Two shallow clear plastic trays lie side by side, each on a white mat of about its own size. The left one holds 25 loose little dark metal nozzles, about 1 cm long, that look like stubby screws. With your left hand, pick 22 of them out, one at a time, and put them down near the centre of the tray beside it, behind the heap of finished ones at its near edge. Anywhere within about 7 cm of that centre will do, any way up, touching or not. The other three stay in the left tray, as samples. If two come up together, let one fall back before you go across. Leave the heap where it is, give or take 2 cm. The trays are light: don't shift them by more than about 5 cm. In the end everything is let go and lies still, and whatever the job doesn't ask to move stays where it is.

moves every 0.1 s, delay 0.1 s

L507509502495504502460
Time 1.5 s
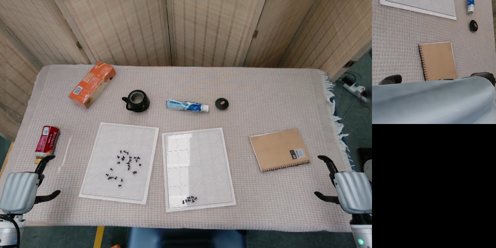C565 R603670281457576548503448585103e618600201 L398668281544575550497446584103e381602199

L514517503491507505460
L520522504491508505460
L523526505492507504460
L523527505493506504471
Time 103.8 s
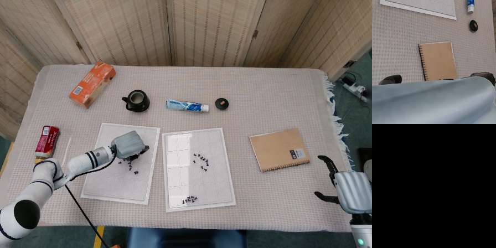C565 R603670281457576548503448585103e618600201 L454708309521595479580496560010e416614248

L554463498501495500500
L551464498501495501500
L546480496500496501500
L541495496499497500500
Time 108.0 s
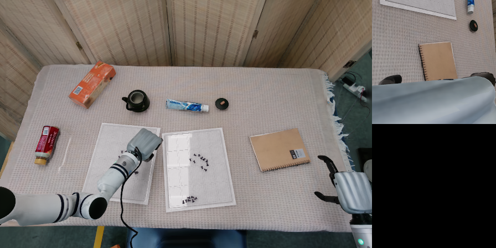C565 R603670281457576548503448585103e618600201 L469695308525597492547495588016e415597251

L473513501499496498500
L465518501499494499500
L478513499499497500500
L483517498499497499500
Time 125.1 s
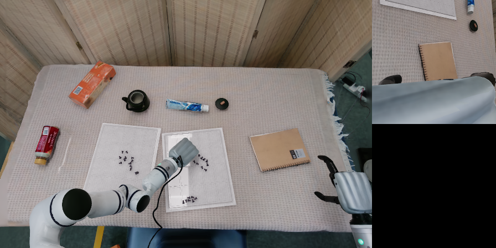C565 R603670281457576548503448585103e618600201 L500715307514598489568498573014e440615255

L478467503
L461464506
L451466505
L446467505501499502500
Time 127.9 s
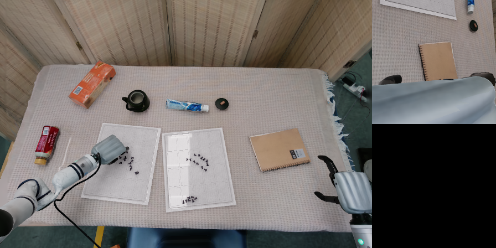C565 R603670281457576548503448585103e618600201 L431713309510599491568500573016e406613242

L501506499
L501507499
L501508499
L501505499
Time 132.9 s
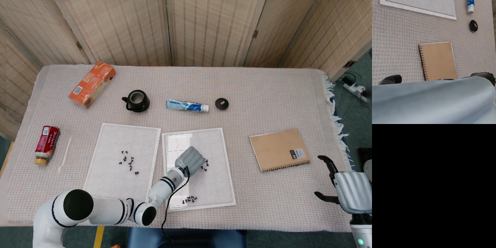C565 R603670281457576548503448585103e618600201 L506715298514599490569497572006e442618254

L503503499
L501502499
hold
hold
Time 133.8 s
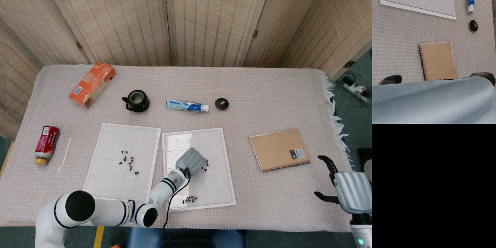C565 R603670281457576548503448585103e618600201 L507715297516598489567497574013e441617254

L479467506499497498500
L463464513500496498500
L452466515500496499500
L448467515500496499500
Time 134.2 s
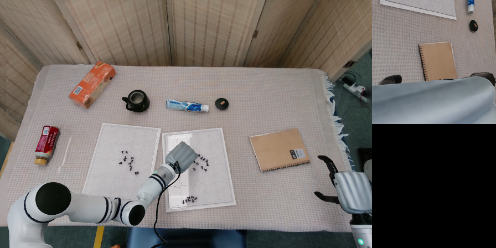C565 R603670281457576548503448585103e618600201 L497703300519598489564496577016e432607255

L447468514499496499500
L453481512499497500500
L459493511500497500500
L466499508
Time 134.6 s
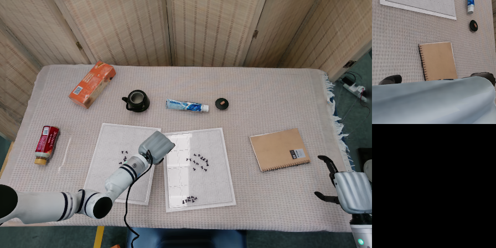C565 R603670281457576548503448585103e618600201 L478693304522597489560496580016e417596252

L464501509500497500500
L463502510500497500500
L465504509500497500500
L465506510500497500500
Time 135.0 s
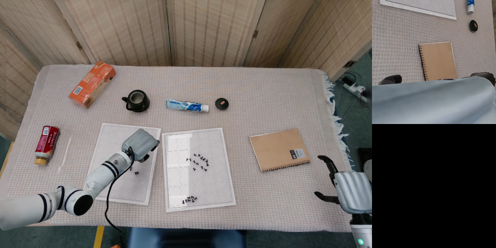C565 R603670281457576548503448585103e618600201 L464694307524596489557496582016e408596247

L464509509
L465509509500498500500
L466512508500497500500
L468515507
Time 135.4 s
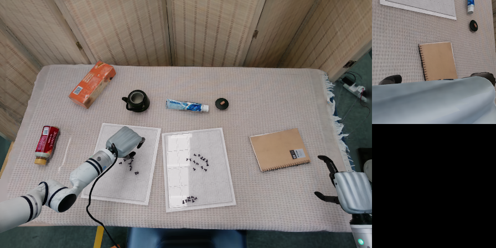C565 R603670281457576548503448585103e618600201 L451697311526596489553495584016e402600242

L469517506499498501500
L472520506500498500500
L477521505500498500500
L481521503
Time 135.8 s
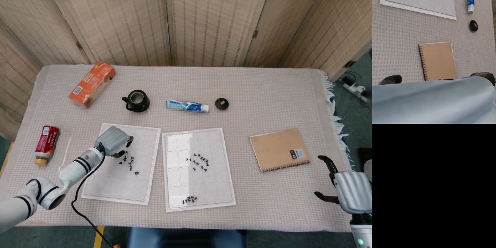C565 R603670281457576548503448585103e618600201 L439704314528595489550495586016e402606241

L487516503
L492515501500499500500
L496514500
L498512500499499499500
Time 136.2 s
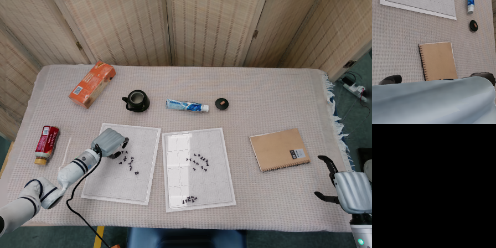C565 R603670281457576548503448585103e618600201 L434710315528595489549496587016e404612241

L498509500
L497508500500499500500
L499506499
L500506499
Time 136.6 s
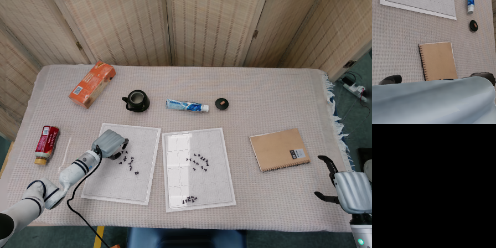C565 R603670281457576548503448585103e618600201 L433714315529595489547496588016e405616240

L500507500
L500508499
L500505499
L500502499
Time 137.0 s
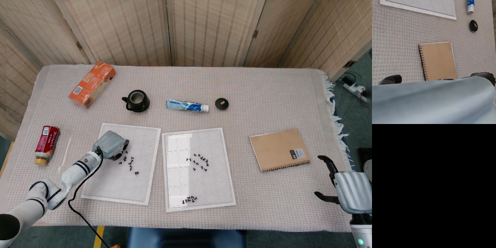C565 R603670281457576548503448585103e618600201 L433716315529595489547496588017e406619240

hold
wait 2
L500501500500500500495
L500502500500500500495
L500503500500500500495
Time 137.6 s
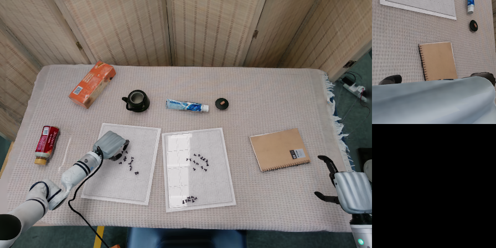C565 R603670281457576548503448585103e618600201 L433717315529595489547496588017e407619240

L500503500500500500495
L500501499500500500495
L500501499500500500495
L500493500500508500495
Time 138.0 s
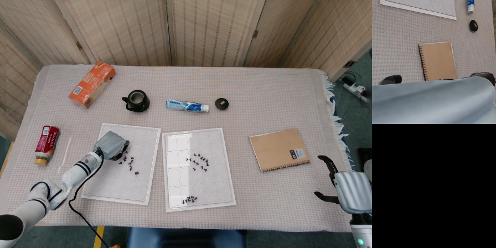C565 R603670281457576548503448585103e618600201 L433717315529595489547495588011e407620240

L499486500500516500495
L507471501502520502495
L518462498502521501495
L513472501502512500509
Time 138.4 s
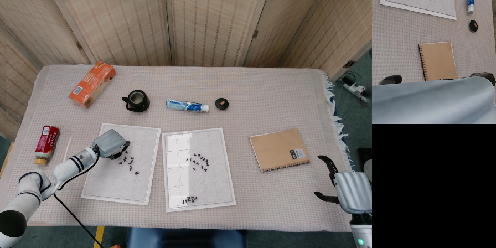C565 R603670281457576548503448585103e618600201 L436710313527595482565496576011e409618242

L501490503502503501500
hold
hold
L499499501
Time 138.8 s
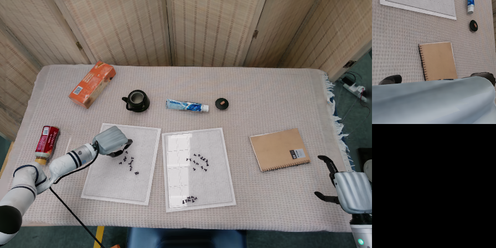C565 R603670281457576548503448585103e618600201 L438705313526595482570495572011e409612244

L499499501
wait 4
L520487495500500501500
L540474490501500502500
L553464487
L550466487500499500500
L544480488
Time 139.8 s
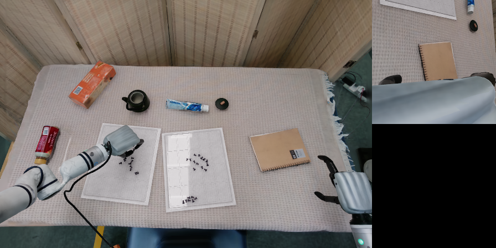C565 R603670281457576548503448585103e618600201 L453695310523596485570495572011e406599246

L540492487499500500500
L536499487
L539500487499499499500
L541503487
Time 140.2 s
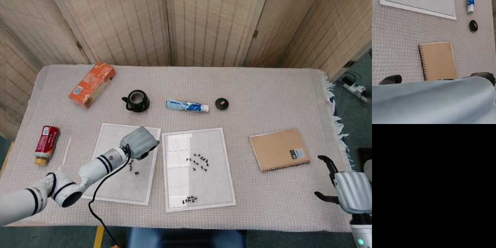C565 R603670281457576548503448585103e618600201 L467692307520597487569496572011e407595247

L541504486498500499500
L540504488500501500500
L539507487
L539509486500501501500
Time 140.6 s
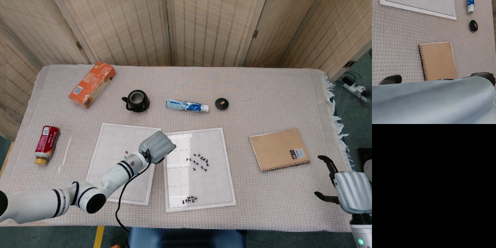C565 R603670281457576548503448585103e618600201 L482693304520597487569496573011e416597251

L538510487
L538511486
L536513487500500501500
L535515489
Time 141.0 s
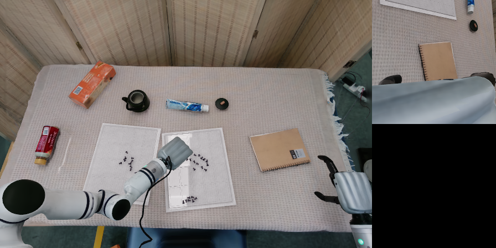C565 R603670281457576548503448585103e618600201 L497697300519597487568496573011e428601256

L535517488500501501500
L534518489
L531520489501501501500
L524521491
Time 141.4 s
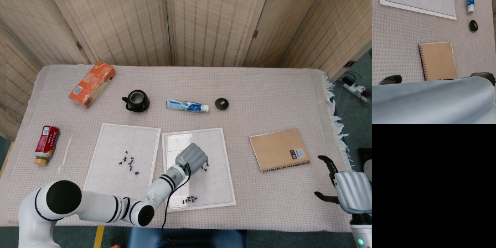C565 R603670281457576548503448585103e618600201 L510703297517598488568497573011e441607257

L519519492
L515515494500500501500
L513512494
L510511495
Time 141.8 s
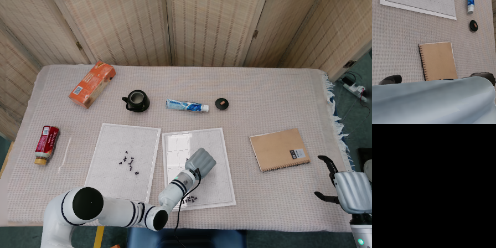C565 R603670281457576548503448585103e618600201 L516710295516598489568497573011e448614255

L506510497501501501500
L504509496
L503508496
L503508498
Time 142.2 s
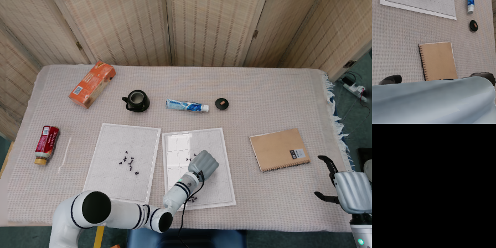C565 R603670281457576548503448585103e618600201 L518713294516598490568497573011e451618254

L502509498
L502509496500500501500
L501506496
L501505495
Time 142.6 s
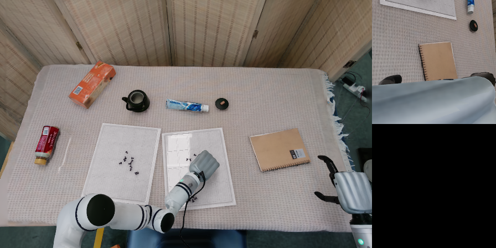C565 R603670281457576548503448585103e618600201 L519715295516598491568496573011e452620253

L500504495
L500504494
L500504495
L500504495
L500504495
L500504495
L500504495
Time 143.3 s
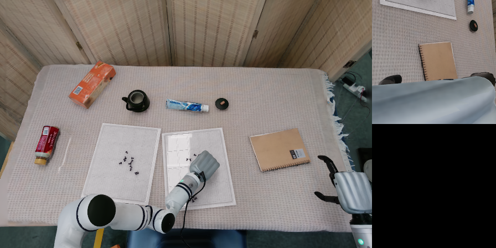C565 R603670281457576548503448585103e618600201 L519716294515598491568496573011e453620252

L500502497
hold
hold
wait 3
L500493500500496499517
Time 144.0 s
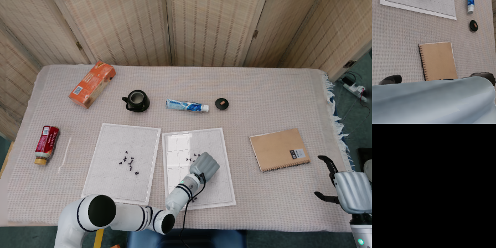C565 R603670281457576548503448585103e618600201 L519716293515598490568497573011e453620252

L500487500500492499517
L491474503500491498508
L480466505500490497500
L464464510501489497500
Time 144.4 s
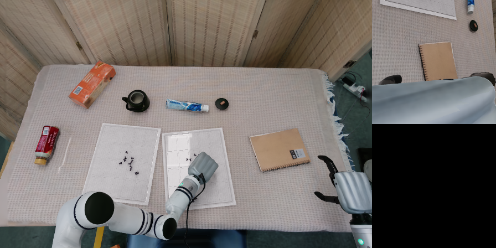C565 R603670281457576548503448585103e618600201 L516710292517598491561497580017e451616254

L454466510501490498500
L448467510500490499500
L448467510500489498500
L454479509500490498500
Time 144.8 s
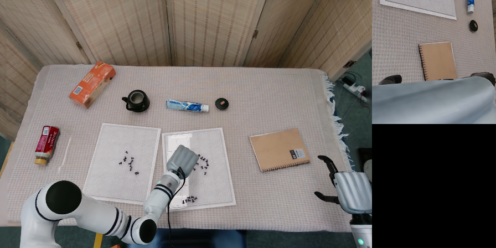C565 R603670281457576548503448585103e618600201 L498696295521598494549495587017e438607257

L459492508500492499500
L465497506500494499500
L465499506501493499500
L464500506501493499500
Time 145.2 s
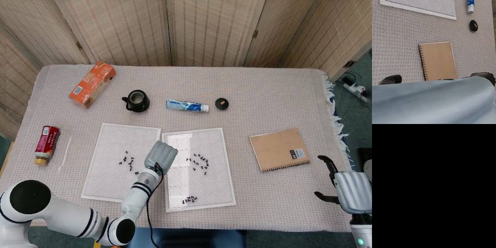C565 R603670281457576548503448585103e618600201 L482693297524597496539494592017e427602255

L465502505500493499500
L465503506500493499500
L464504505500493499500
L465505506500493499500
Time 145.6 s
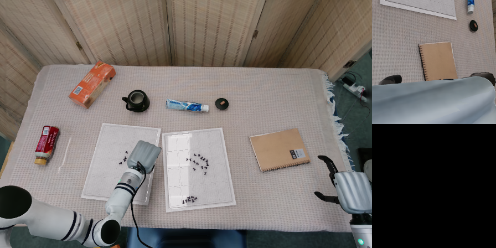C565 R603670281457576548503448585103e618600201 L469694299526597498530494595017e419603252

L465507506500493499500
L465508506500493499500
L466509505500494500500
L466511506500494500500
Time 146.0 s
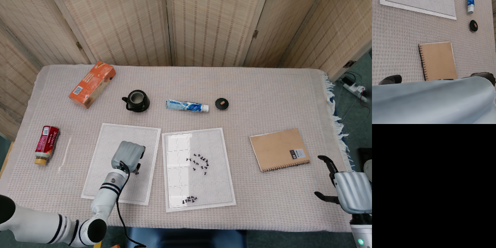C565 R603670281457576548503448585103e618600201 L455697300528596501520493598017e411604248

L466513505500493499500
L467513505500493499500
L471517504500494499500
L475520503500494499500
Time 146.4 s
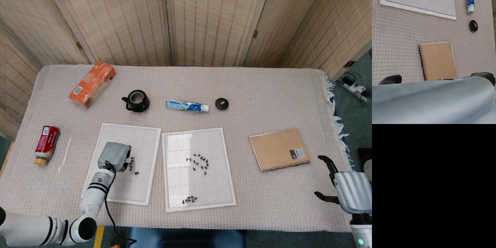C565 R603670281457576548503448585103e618600201 L442703302529596504511493599017e407607245

L480519501499495500500
L485514501500496500500
L491513502500496499500
L494513501500495499500
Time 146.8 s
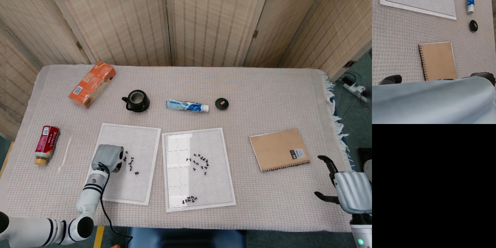C565 R603670281457576548503448585103e618600201 L434709303530595506504493600017e405612242

L497511500500496499500
L498509501500496499500
L498507502500496499500
L499504501
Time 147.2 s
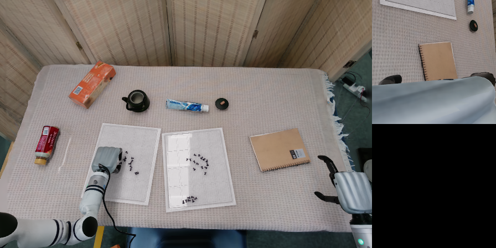C565 R603670281457576548503448585103e618600201 L433714303530595507498493600017e406616241

L500505501
L500506501
L500507500
L500505500
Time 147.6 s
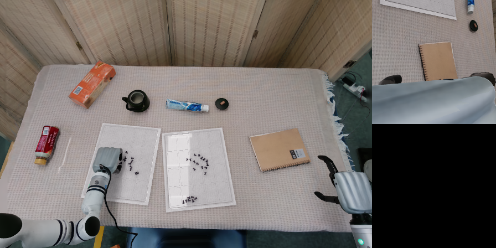C565 R603670281457576548503448585103e618600201 L433716303530595508497493600017e407618241

hold
hold
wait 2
L500501501500500500495
L500502500500500500495
